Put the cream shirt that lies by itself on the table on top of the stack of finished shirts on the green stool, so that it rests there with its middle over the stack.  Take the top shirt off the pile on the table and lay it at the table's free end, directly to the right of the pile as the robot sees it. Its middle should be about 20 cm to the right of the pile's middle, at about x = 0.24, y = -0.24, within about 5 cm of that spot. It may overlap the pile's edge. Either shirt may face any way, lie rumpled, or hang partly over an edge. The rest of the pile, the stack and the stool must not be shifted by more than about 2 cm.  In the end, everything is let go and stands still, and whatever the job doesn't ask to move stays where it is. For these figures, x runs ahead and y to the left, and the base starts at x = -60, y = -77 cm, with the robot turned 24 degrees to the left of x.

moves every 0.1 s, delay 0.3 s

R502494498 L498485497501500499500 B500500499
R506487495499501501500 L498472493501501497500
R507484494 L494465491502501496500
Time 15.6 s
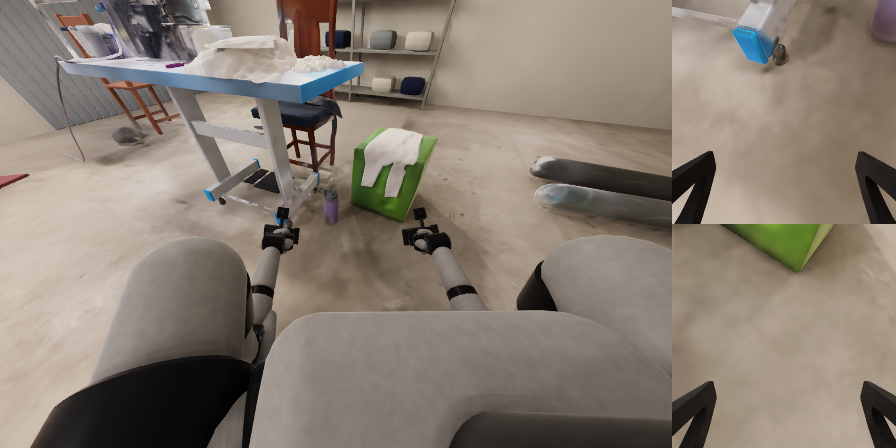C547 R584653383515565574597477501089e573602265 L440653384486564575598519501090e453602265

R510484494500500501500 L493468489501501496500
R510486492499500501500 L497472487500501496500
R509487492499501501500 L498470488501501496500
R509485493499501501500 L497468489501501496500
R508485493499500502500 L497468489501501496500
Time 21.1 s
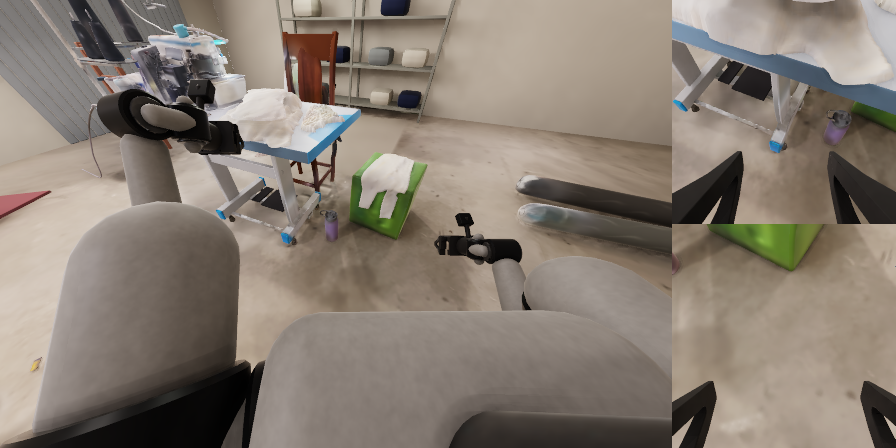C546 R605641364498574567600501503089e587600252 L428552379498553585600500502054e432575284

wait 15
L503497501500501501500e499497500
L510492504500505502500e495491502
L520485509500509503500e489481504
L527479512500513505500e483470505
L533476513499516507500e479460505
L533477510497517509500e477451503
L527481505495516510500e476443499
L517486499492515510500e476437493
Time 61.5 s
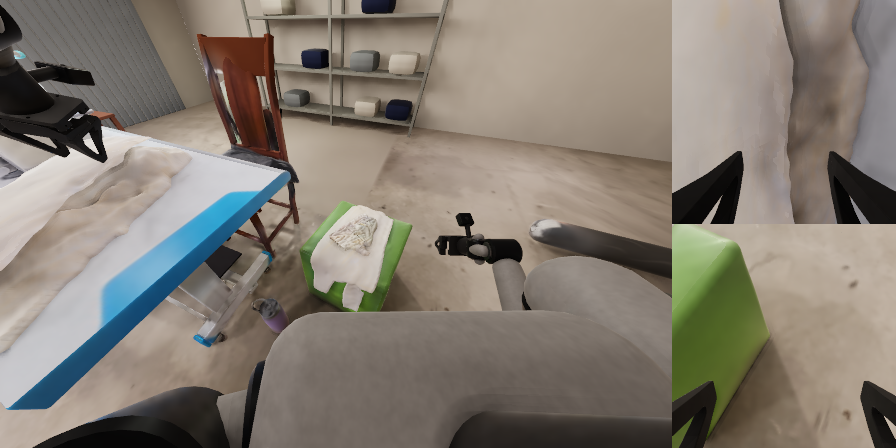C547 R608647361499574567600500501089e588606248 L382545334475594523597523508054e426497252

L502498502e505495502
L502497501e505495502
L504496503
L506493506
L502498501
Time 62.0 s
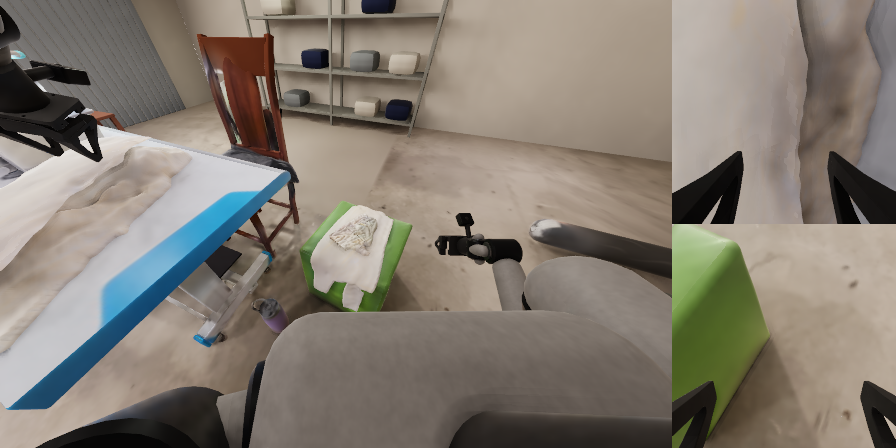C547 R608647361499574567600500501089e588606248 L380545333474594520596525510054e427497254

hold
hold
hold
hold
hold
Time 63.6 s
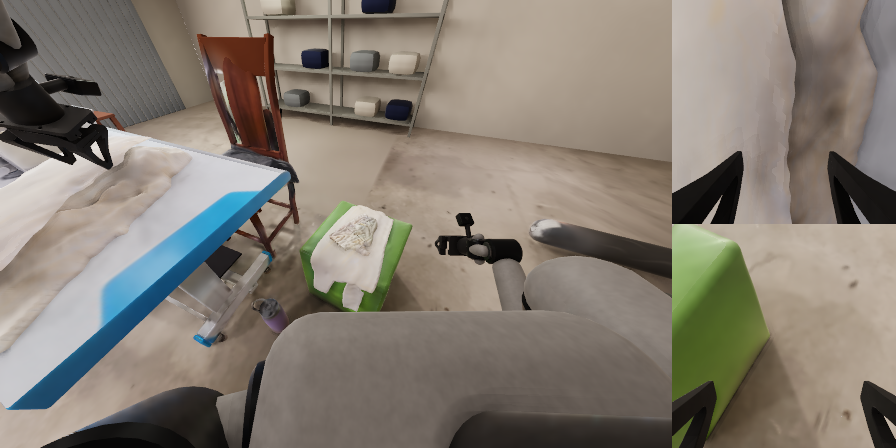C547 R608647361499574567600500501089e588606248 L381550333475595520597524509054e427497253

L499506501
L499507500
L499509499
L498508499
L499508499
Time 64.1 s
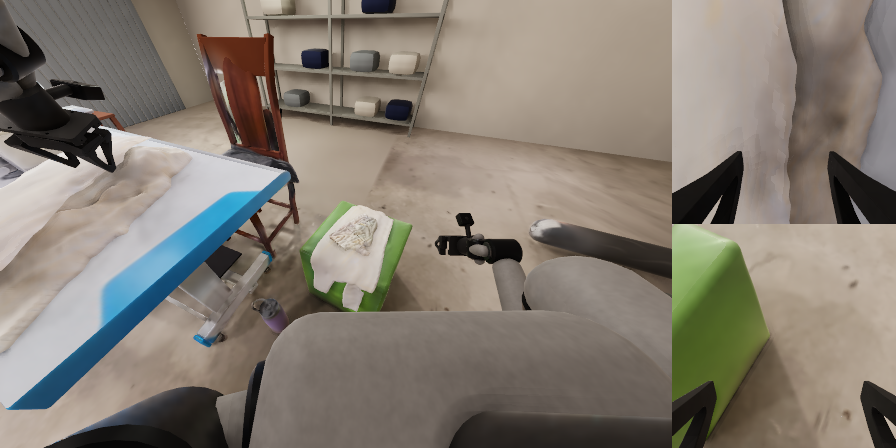C547 R608647361499574567600500501089e588606248 L381552334474594522597524510054e428497253

L498509498e502498500
L498508499e503498500
L500500500
L500500500
hold
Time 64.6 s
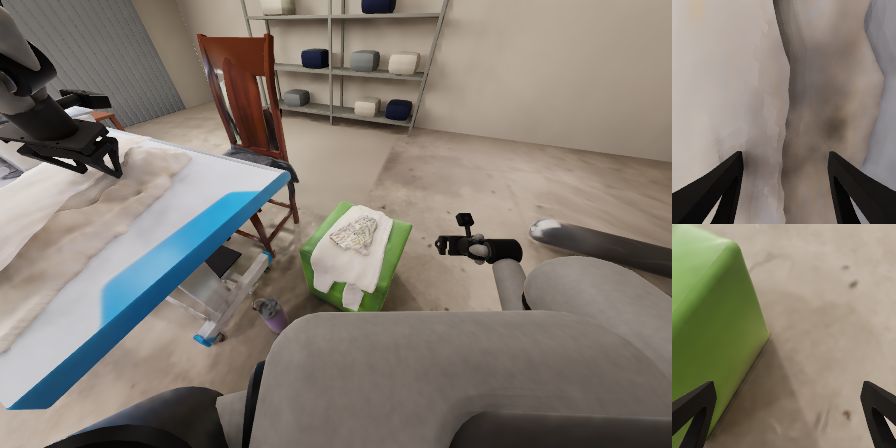C547 R608647361499574567600500501089e588606248 L382555334475594523597524509054e427498253

hold
L500502500
L500504500
L500504500500500500460
L500503499500500500460
L500504498500500499461
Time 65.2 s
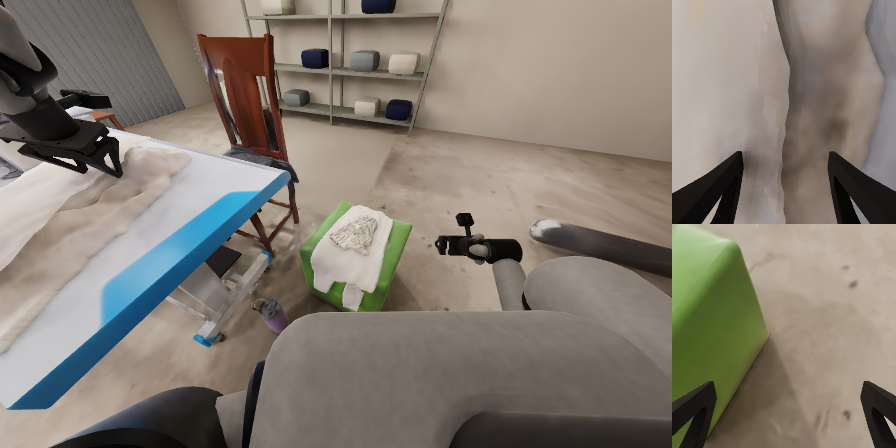C547 R608647361499574567600500501089e588606248 L381555335474594523597524509054e428497253

L500504498500500499480
L500504498500500499492
L500503498499500499492
L500503498499500499492
L500485499
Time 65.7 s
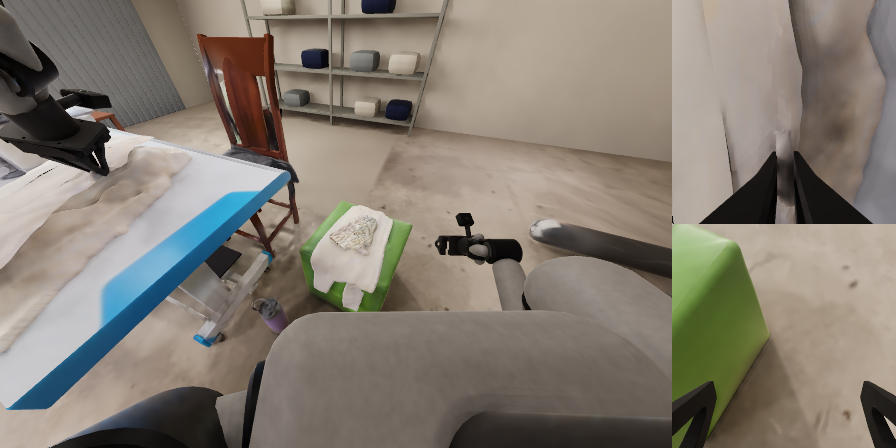C547 R608647361499574567600500501089e588606248 L381555335474594524596525510010e428497253

L500467499
L500470500
L501480504502500502492
L501491503
L500493502
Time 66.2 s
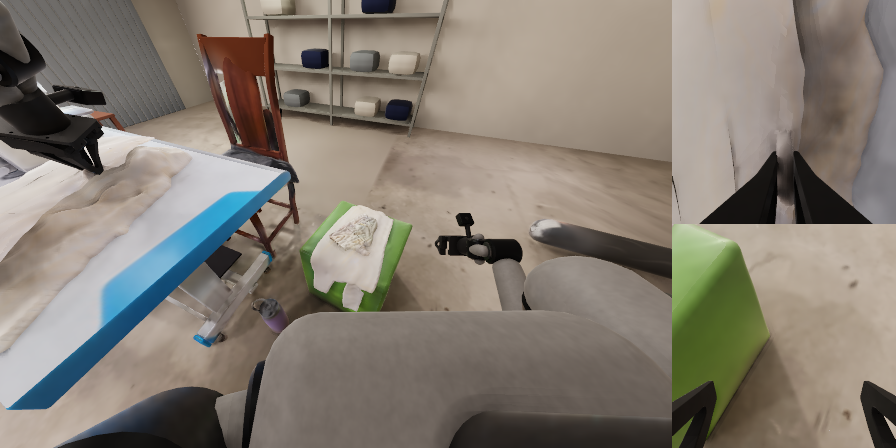C547 R608647361499574567600500501089e588606248 L381549334476595522597523509010e429496254

L500493502
L500493502
L500494502
L499496501
L499496500
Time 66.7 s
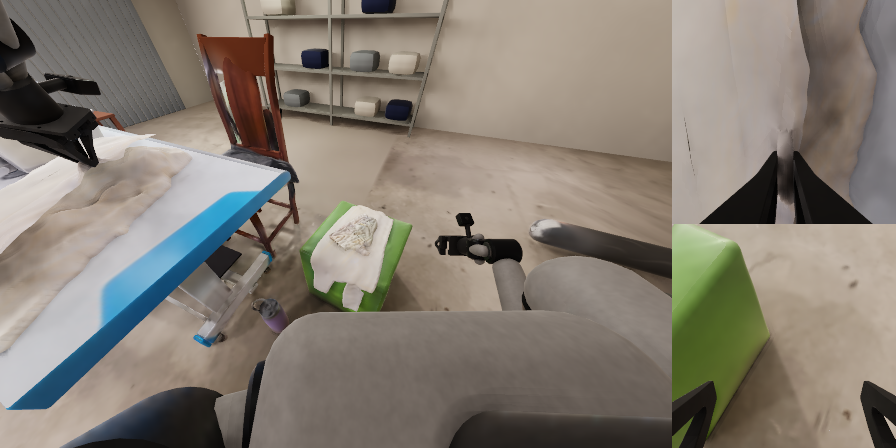C547 R608647361499574567600500501089e588606248 L382549334476594522597523509009e429496254

L499497500
L500497501
hold
hold
hold
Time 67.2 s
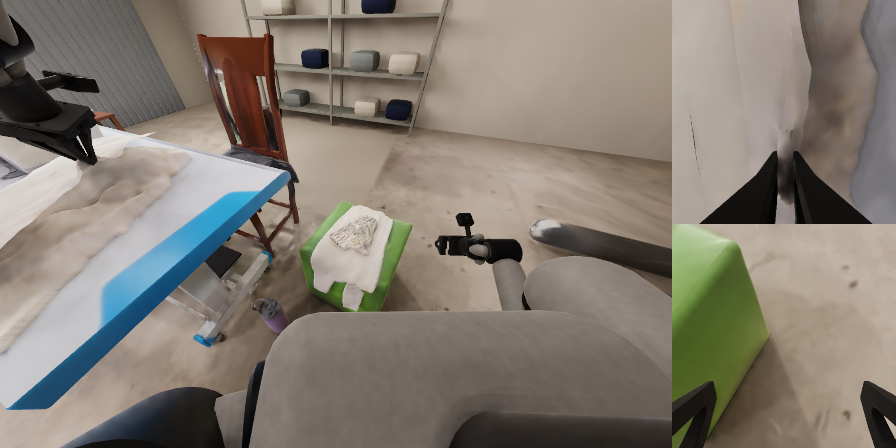C547 R608647361499574567600500501089e588606248 L381548334475594522597524509009e430496254

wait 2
L515499497501503498492
L530498494501506497492
L533498494501506496492
L529499492501505496492
L532501490501506495492
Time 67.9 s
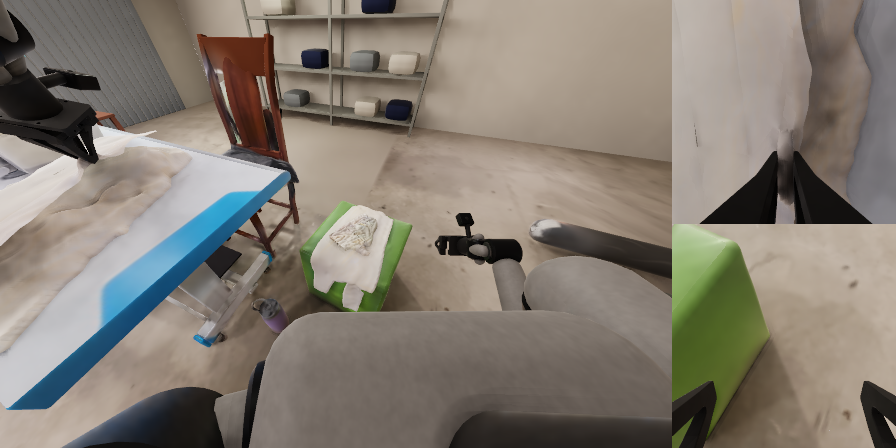C547 R608647361499574567600500501089e588606248 L385547334476594524597523507009e430495252

L531501491501506495492
L530503492502506496492
L532506491501506495492
L530507492501505495492e503498486
L530508494502505496492
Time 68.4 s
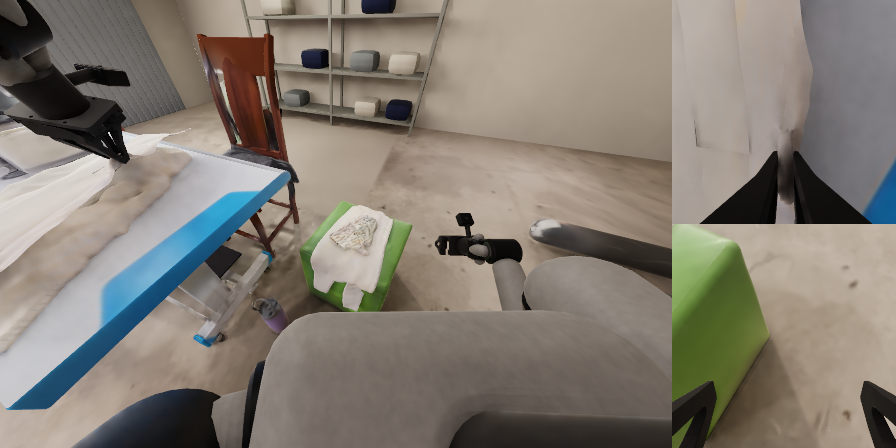C547 R608647361499574567600500501089e588606248 L403547331486595528599516495009e429494243

L533509495502506496492
L533508497502507496492
L529511495502506496492
L530516493502505495492
L529514495501505495492
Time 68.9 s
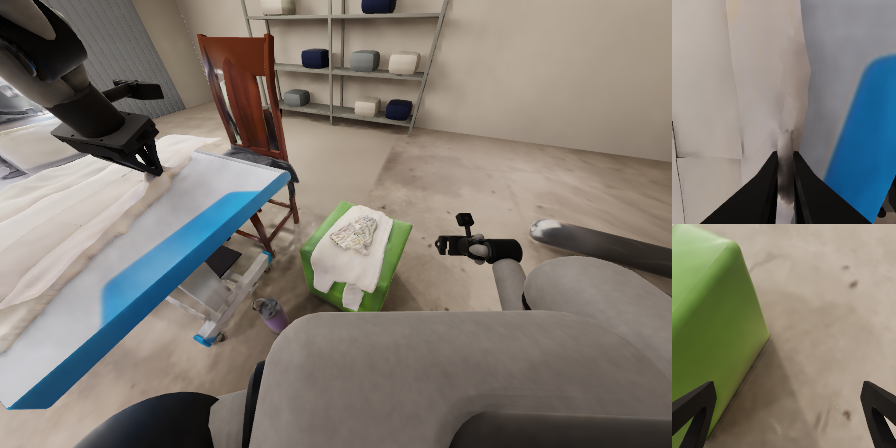C547 R608647361499574567600500501089e588606248 L419551328495595530598510485009e429494237

L521514496501504497492
L515515497501503498492
L513516497501502497492
L510512498501501497492
L505512498
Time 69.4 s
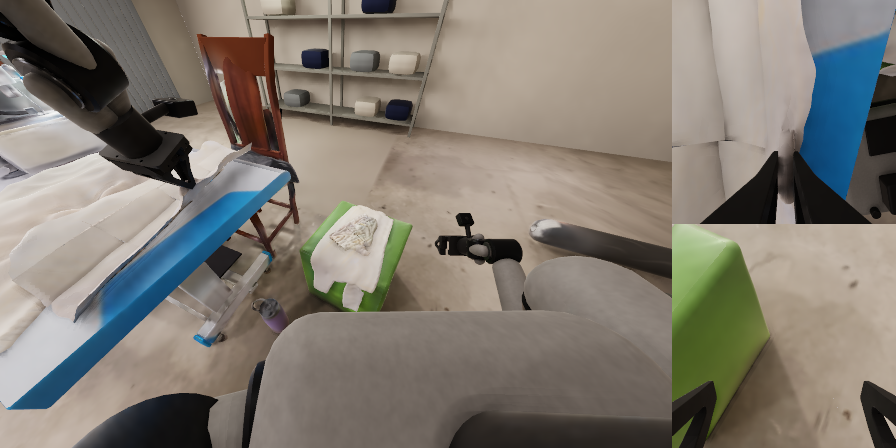C547 R608647361499574567600500501089e588606248 L431558326502595532597506476009e429496234

L502511499
L500511499
L500511499
L501511498
L501511498
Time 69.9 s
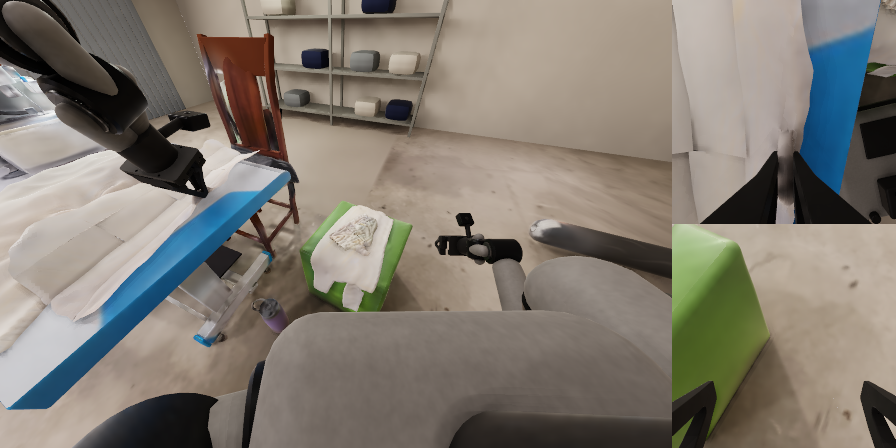C547 R608647361499574567600500501089e588606248 L433562326504594533597505475009e428497234

L501510498
L500507499
L500504498
L500503499
L500503499
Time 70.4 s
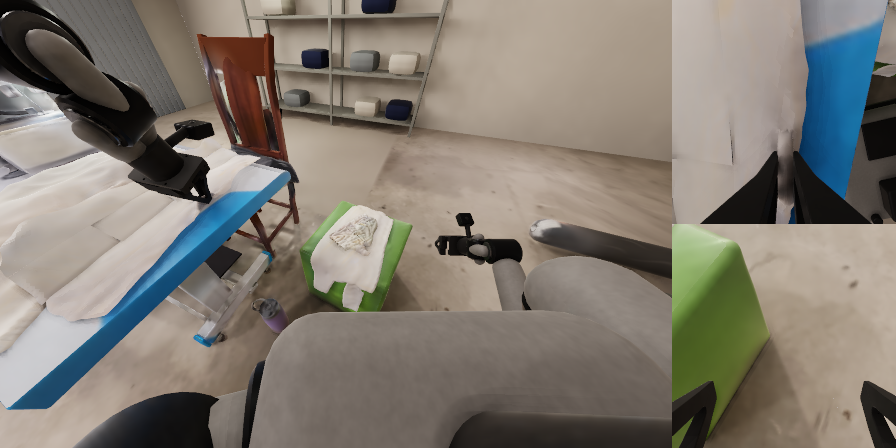C547 R608647361499574567600500501089e588606248 L434566326504594533597505475009e428497234

L501503499
L500503499
L501502499
hold
hold
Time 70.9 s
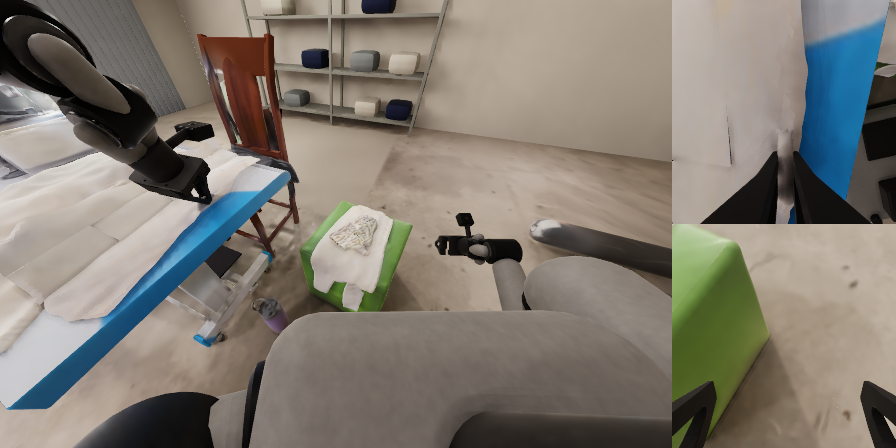C547 R608647361499574567600500501089e588606248 L433566326504594533597504475009e428497234

hold
hold
hold
hold
hold
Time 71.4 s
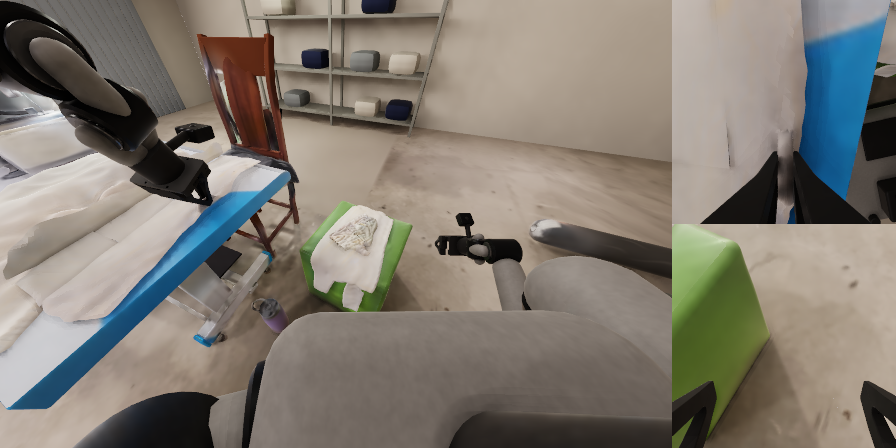C547 R608647361499574567600500501089e588606248 L434567326504594533597504476009e427497234

hold
hold
hold
hold
L500499500500500500517
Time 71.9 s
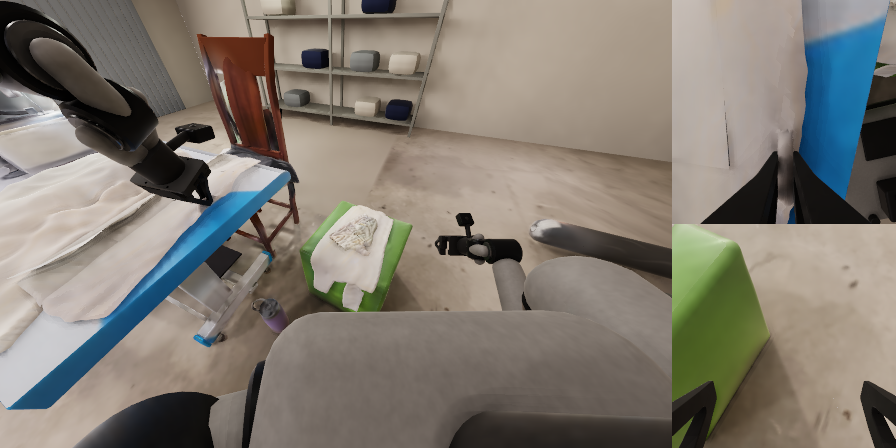C547 R608647361499574567600500501089e588606248 L434567326505594533597504476009e427497234

L500499500500500500517
L499499500500500500514
hold
hold
hold
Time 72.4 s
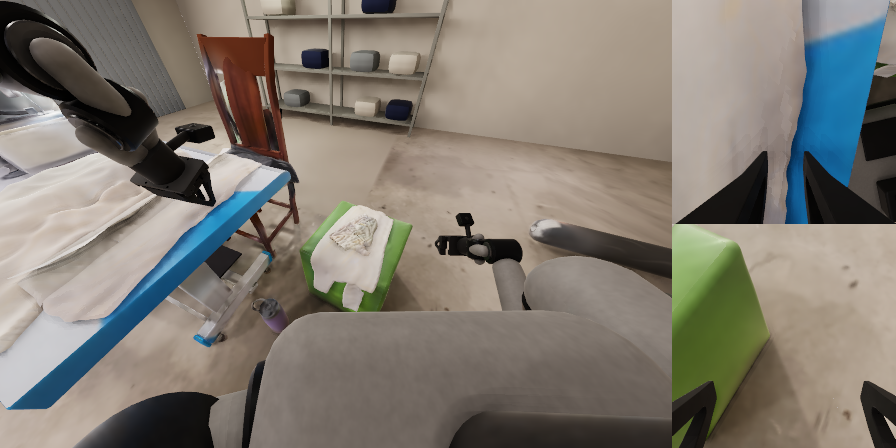C547 R608647361499574567600500501089e588606248 L434567326505594533597504476024e427497234

hold
L502482501500500500513
L505464502500500500513
L507452511502501499511
L508452520505502498505
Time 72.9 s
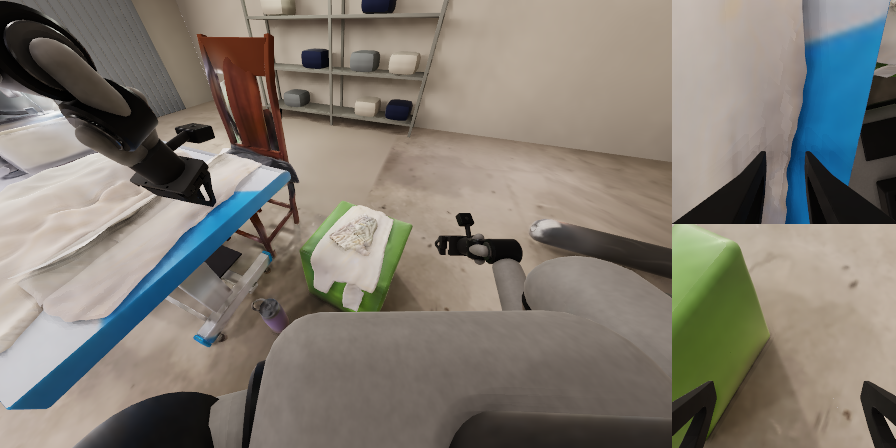C547 R608647361499574567600500501089e588606248 L434566326505594533597504476027e428497234

L505459525506503497500
L502461528506504497500
L501477517503502498500
L501496504
L500503498
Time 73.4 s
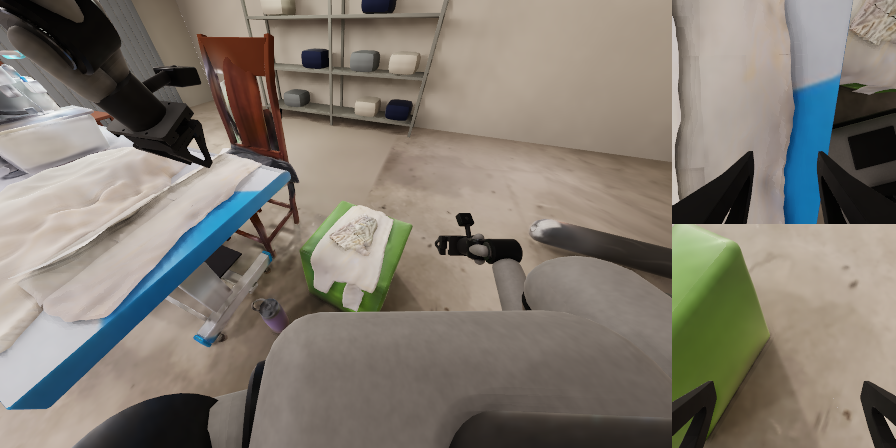C547 R608647361499574567600500501089e588606248 L436543336511590541596501472040e430494236

hold
hold
hold
hold
hold
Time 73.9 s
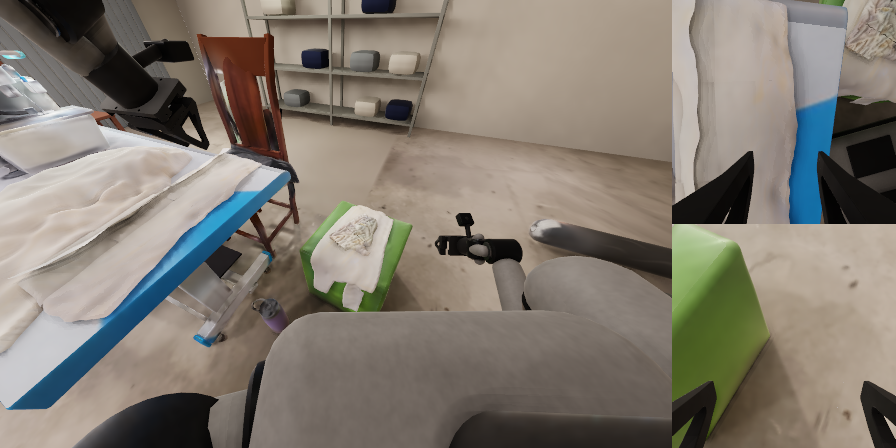C547 R608647361499574567600500501089e588606248 L436541337512590542596500472040e431493238

hold
hold
hold
hold
hold
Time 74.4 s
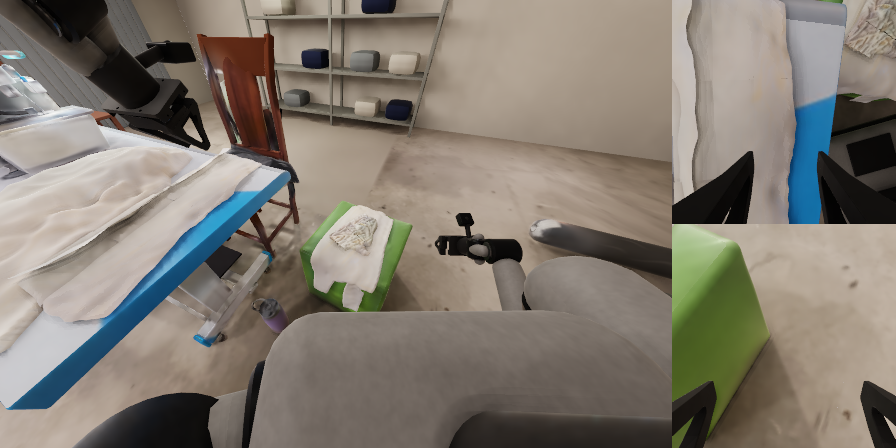C547 R608647361499574567600500501089e588606248 L436541337511590541596500472040e431493238

hold
hold
hold
hold
hold
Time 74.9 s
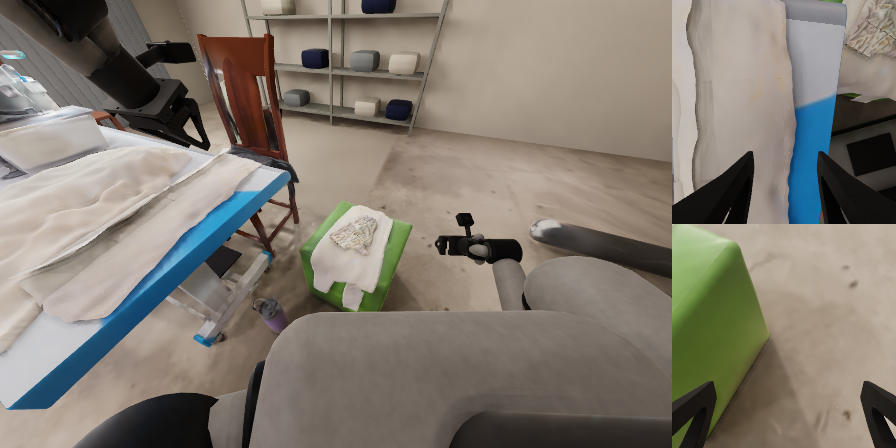C547 R608647361499574567600500501089e588606248 L436541337511590541596500472040e431493238

hold
hold
hold
hold
hold
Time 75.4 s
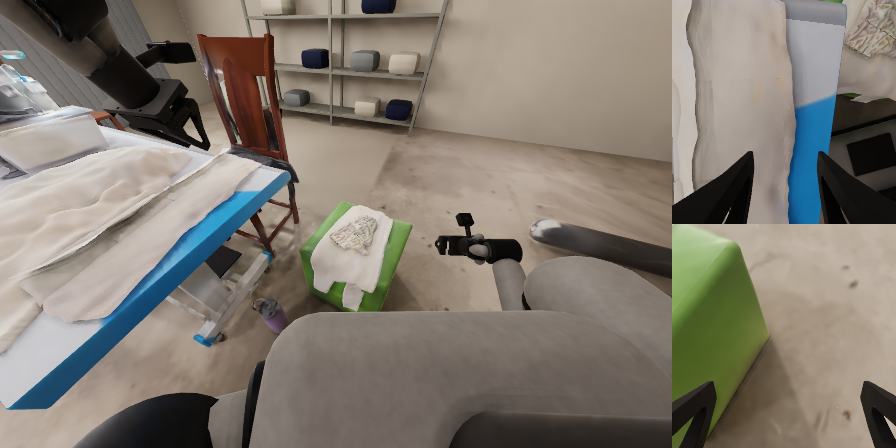C547 R608647361499574567600500501089e588606248 L436541337511590541596500472040e431493238

done
